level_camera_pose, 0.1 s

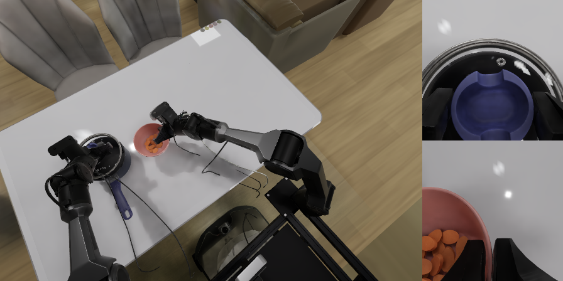R -175 671 294, -62 74 28, 58 19 79, 5. L -394 629 186, -35 77 54, 83 -1 55, 58. Camera 779, 1 94 34, 100 -1 0
R456668323438574528558519579005 L401657296465577554583499555058

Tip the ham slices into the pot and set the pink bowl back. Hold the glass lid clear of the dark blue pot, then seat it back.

R456666323437573527558520579000 L401653296463574556583500555017
